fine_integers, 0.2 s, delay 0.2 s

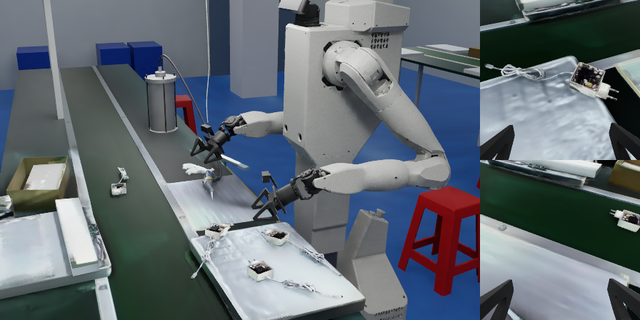R 420 -292 153, 82 29 -49, 37 -93 6, 89. L 386 266 149, 82 -27 -51, -33 -94 -4, 89. Camera 958 1705 893, -32 -88 -34, -94 34 0
41951,-29171,15319,-25420,-5382,-15078,8937,38595,26599,14890,25738,-4622,14848,8895

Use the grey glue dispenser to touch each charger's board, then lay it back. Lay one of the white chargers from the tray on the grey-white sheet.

39950,-31770,14452,-24783,-8324,-13261,8937,35354,28206,14411,25537,-7063,13136,8895
